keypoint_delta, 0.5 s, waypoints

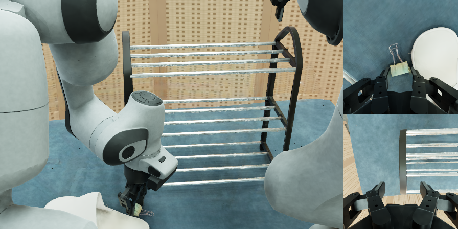R 295 313 993, -2 98 18, -100 -1 -7, 62. L -94 756 816, -13 99 7, -52 -1 -86, 33. Camera 779, 0 51 86, 100 0 0

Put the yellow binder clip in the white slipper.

R500500500495500500504500501 L501461498519502529485501473
